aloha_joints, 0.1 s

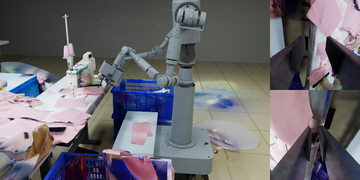R joints 134 -98 -105 -42 -1 50 98, 636 -116 321, 50 9 -86, -85 -14 -51, 14. L joints -104 -83 130 -111 12 90 -135, 551 298 505, 53 6 -85, 84 9 53, 39. Base. Head 0 47. Camera 122 1910 1088, 12 -93 -34, -99 -12 0
[-1.807, -1.444, 2.264, -1.938, 0.216, 1.568, -2.358, 0.45, 2.333, -1.710, -1.830, -0.736, -0.010, 0.876, 1.711, 0.15, 0.000, 0.000, 0.000, 0.000, 0.816]

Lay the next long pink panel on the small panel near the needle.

[-1.807, -1.444, 2.264, -1.937, 0.216, 1.568, -2.358, 0.45, 2.319, -1.708, -1.830, -0.770, -0.010, 0.903, 1.711, 0.00, 0.000, 0.000, 0.000, 0.000, 0.817]
